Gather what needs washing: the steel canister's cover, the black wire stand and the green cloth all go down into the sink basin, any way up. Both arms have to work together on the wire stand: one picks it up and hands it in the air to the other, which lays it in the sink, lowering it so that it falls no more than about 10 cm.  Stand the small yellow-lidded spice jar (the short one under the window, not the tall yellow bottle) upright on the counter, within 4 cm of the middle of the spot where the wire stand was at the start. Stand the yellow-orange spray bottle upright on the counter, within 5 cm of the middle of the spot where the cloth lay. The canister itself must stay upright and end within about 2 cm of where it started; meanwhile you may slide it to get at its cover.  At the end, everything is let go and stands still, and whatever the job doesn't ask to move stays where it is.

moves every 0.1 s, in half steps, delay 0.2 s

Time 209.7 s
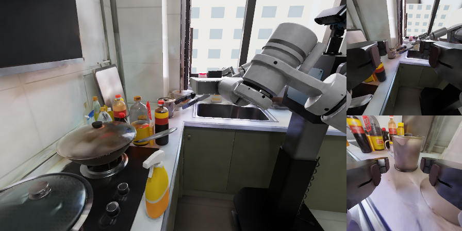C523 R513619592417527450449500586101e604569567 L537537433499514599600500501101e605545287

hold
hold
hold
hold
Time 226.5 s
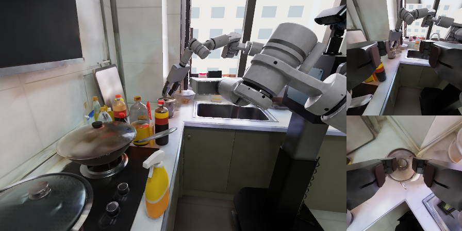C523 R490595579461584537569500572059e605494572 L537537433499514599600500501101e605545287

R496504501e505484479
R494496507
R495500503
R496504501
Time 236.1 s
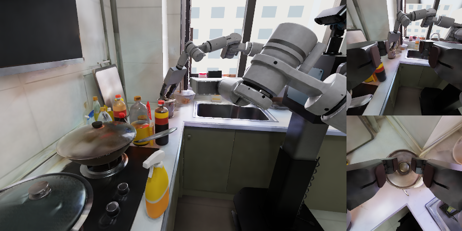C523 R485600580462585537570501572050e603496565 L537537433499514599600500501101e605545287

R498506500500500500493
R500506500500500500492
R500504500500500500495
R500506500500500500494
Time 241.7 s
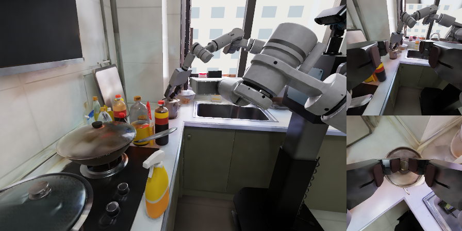C523 R494601577462585537570500572018e608489569 L537537433499514599600500501102e605545287

hold
R500490500
R500480500
R500466500
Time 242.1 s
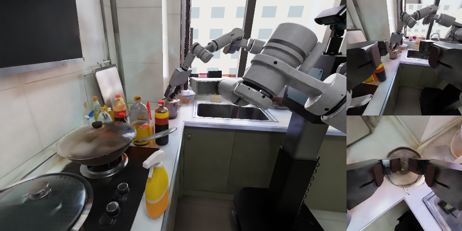C523 R494601577462585537570500572018e608489569 L537537433499514599600500501101e605545287

R498456498
R512442484
R527432471
R517456479
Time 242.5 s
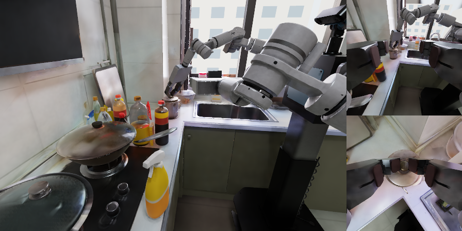C523 R495594578463585537570500571018e609487569 L537537433499514599600500501101e605545287

R504486493
hold
hold
hold
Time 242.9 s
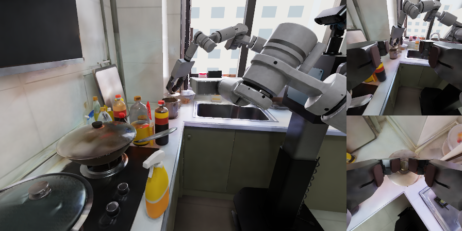C523 R498586574462585536570501572018e612482568 L537537433499514599600500501101e605545287

hold
hold
hold
hold
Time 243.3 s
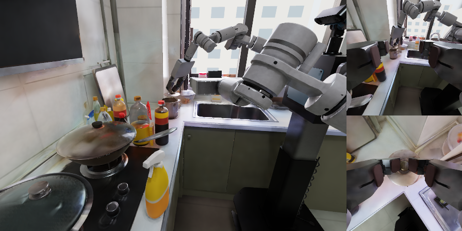C523 R498586574462585536570501572018e612482568 L537537433499514599600500501101e605545287

hold
hold
hold
hold
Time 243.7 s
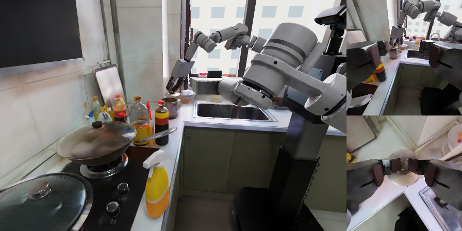C523 R498587574462585536570501572018e612482568 L537537433499514599600500501101e605545287

hold
hold
hold
hold
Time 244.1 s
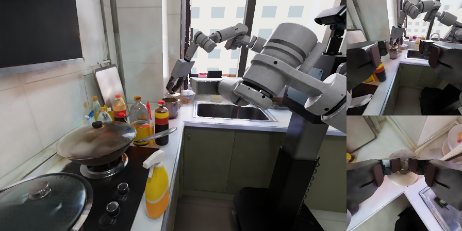C523 R498587574462585536570501572018e612482568 L537537433499514599600500501101e605545287

hold
hold
hold
hold
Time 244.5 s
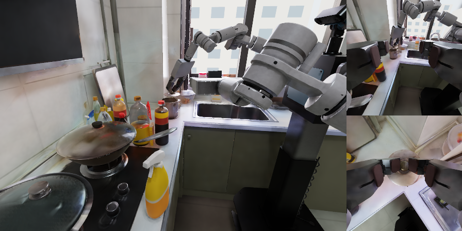C523 R498587574462585536570501572018e612482568 L537537433499514599600500501101e605545287

hold
hold
hold
hold
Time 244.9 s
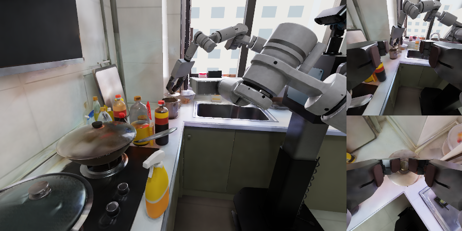C523 R498587574462585536570501572018e612482568 L537537433499514599600500501101e605545287

hold
hold
hold
hold
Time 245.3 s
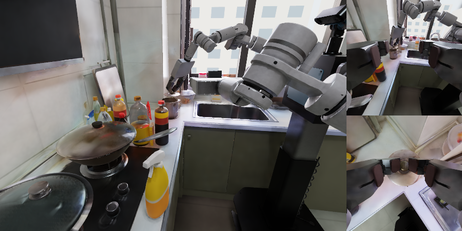C523 R498587574462585536570501572018e612482568 L537537433499514599600500501101e605545287

hold
hold
hold
hold
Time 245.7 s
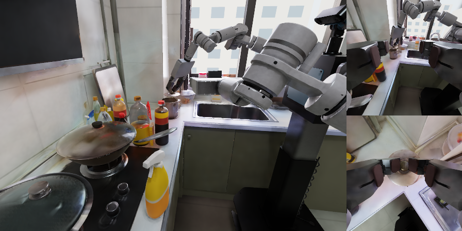C523 R498587574462585536570501572018e612482568 L537537433499514599600500501101e605545287

hold
hold
hold
hold
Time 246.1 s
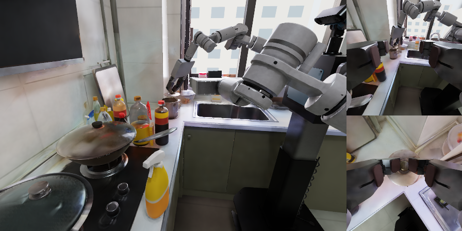C523 R498587574462585536570501572018e612482568 L537537433499514599600500501102e605545287

hold
hold
hold
hold
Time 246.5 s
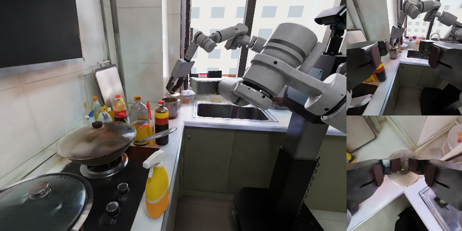C523 R498587574462585536570501572018e612482568 L537537433499514599600500501101e605545287

hold
hold
hold
hold
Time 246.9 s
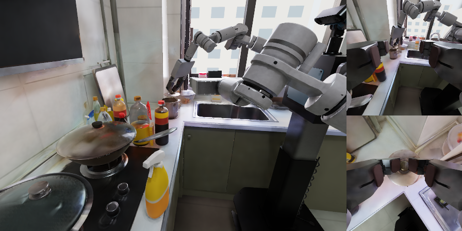C523 R498587574462585536570501572018e612482568 L537537433499514599600500501101e605545287

hold
hold
hold
hold
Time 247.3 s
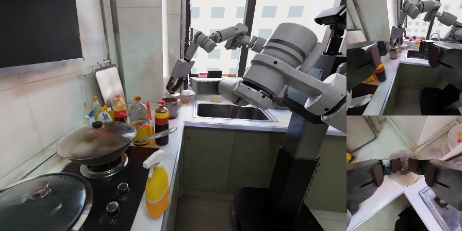C523 R498587574462585536570501572018e612482568 L537537433499514599600500501102e605545287

hold
hold
hold
hold
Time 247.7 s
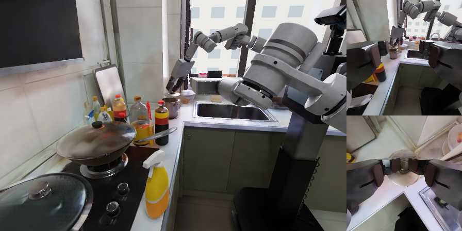C523 R498587574462585536570501572018e612482568 L537537433499514599600500501101e605545287

hold
hold
hold
hold
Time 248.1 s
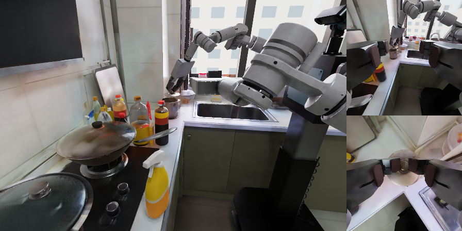C523 R498587574462585536570501572018e612482568 L537537433499514599600500501101e605545287

hold
hold
hold
hold
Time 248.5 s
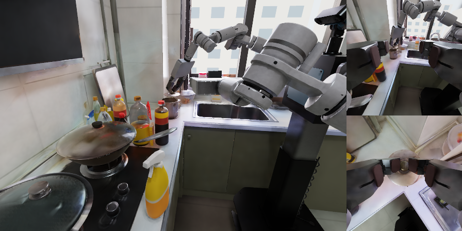C523 R498587574462585536570501572018e612482568 L537537433499514599600500501102e605545287

hold
hold
hold
hold
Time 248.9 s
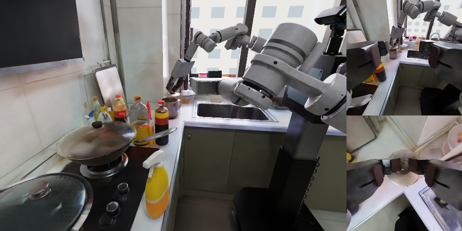C523 R498587574462585536570501572018e612482568 L537537433499514599600500501101e605545287

hold
hold
hold
hold
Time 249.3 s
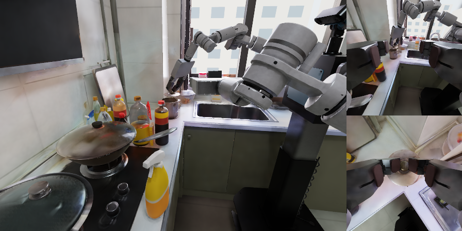C523 R498587574462585536570501572018e612482568 L537537433499514599600500501101e605545287

hold
hold
hold
hold
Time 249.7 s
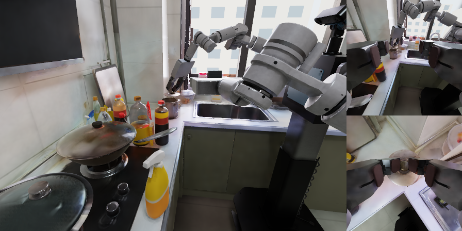C523 R498587574462585536570501572018e612482568 L537537433499514599600500501101e605545287

hold
hold
hold
hold
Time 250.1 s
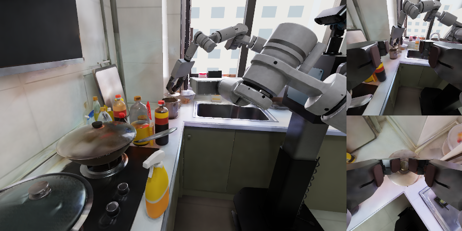C523 R498587574462585536570501572018e612482568 L537537433499514599600500501101e605545287

hold
hold
hold
hold
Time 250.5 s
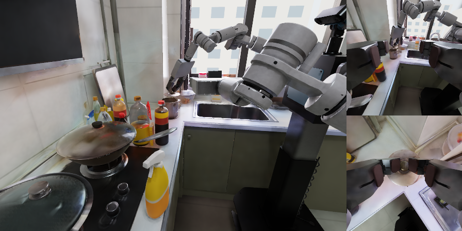C523 R498587574462585536570501572018e612482568 L537537433499514599600500501101e605545287

hold
hold
hold
hold
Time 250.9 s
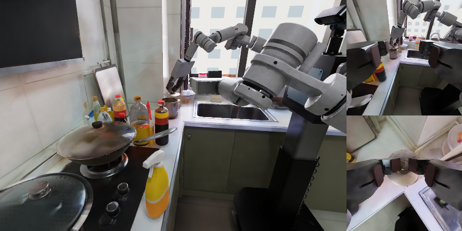C523 R498587574462585536570501572018e612482568 L537537433499514599600500501101e605545287

hold
hold
hold
hold
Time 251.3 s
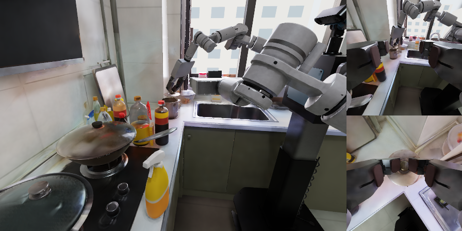C523 R498587574462585536570501572018e612482568 L537537433499514599600500501101e605545287

hold
hold
hold
hold
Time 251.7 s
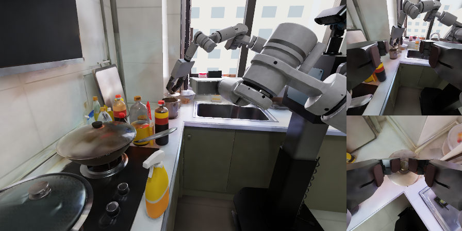C523 R498587574462585536570501572018e612482568 L537537433499514599600500501101e605545287

hold
hold
R507500495e502496498
R532502484500502498500e511482494
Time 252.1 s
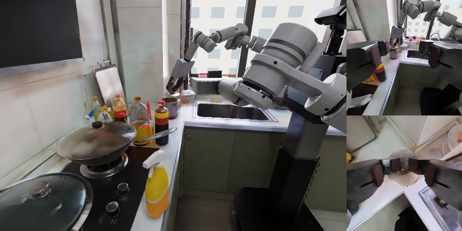C523 R498587574462585536570501572018e612482568 L537537433499514599600500501100e605545287

R566504478503504495500e524466491
R601508479506506493500e537454488
R633512492508510492500e548442486
R658514516512516490500e557438482
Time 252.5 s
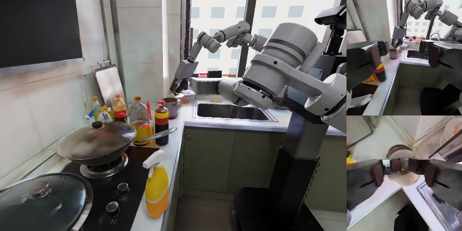C523 R509589570465586538572498570018e616477567 L537537433499514599600500501101e605545287

R675516540514520491500e562440481
R683512560517522489500e563444483
R678506574517524489500e561452483
R660502574516524493500e554460485
